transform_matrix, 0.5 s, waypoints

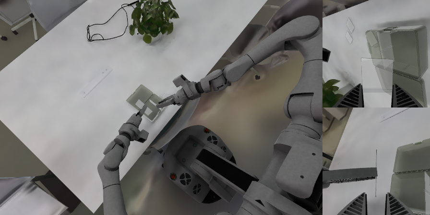R 494 -22 201, 51 61 -61, 17 -77 -62, 29. L 563 50 154, 28 -74 -61, 20 67 -72, 45. Camera 308 199 1093, 18 -23 -96, -78 -63 0
right matrix: 0.843 0.173 0.508 0.494 -0.210 -0.765 0.609 -0.022 0.495 -0.620 -0.609 0.201; gripper: 0.029
left matrix: -0.939 0.198 0.280 0.563 -0.081 0.666 -0.742 0.050 -0.333 -0.720 -0.609 0.154; gripper: 0.045

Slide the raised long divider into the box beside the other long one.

right matrix: 0.843 0.172 0.509 0.524 -0.211 -0.765 0.608 0.012 0.494 -0.620 -0.609 0.165; gripper: 0.030
left matrix: -0.937 0.195 0.290 0.562 -0.101 0.644 -0.758 0.045 -0.334 -0.740 -0.584 0.156; gripper: 0.041
